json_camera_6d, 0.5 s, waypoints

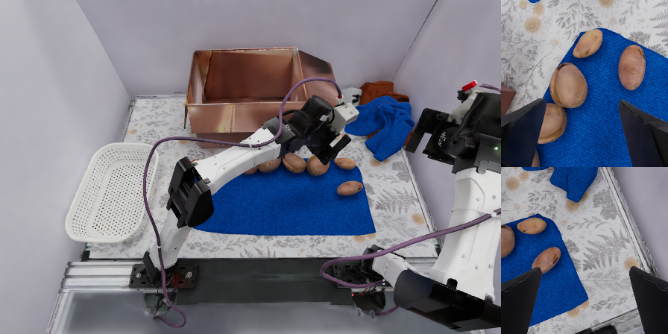R 445 -46 649, 30 -25 92, 92 32 -21, 84. L 231 -65 787, 73 -4 68, 46 76 -45, 73. Camera 852, -2 -51 -86
{"right": {"position": [0.445, -0.046, 0.649], "rotation": [0.246, -0.913, -0.325, 0.923, 0.323, -0.211], "gripper": 0.084}, "left": {"position": [0.231, -0.065, 0.787], "rotation": [0.503, -0.645, -0.575, 0.461, 0.763, -0.453], "gripper": 0.073}}

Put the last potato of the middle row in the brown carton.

{"right": {"position": [0.445, -0.046, 0.650], "rotation": [0.247, -0.913, -0.325, 0.923, 0.324, -0.209], "gripper": 0.084}, "left": {"position": [0.305, 0.033, 0.837], "rotation": [0.579, -0.585, -0.568, 0.330, 0.805, -0.493], "gripper": 0.073}}
